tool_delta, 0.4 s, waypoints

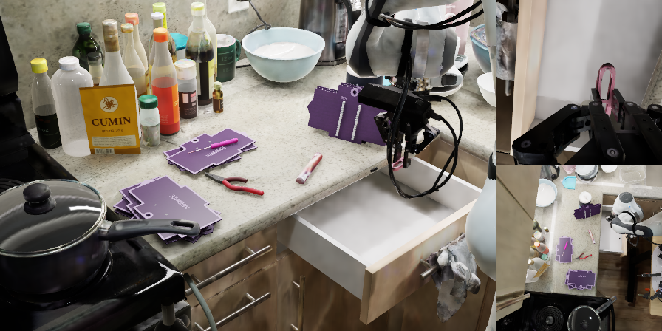R 310 714 1150, 1 100 -3, -77 2 63, 18. Camera 764, 0 54 84, 100 0 0

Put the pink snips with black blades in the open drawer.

R482497600497499523482
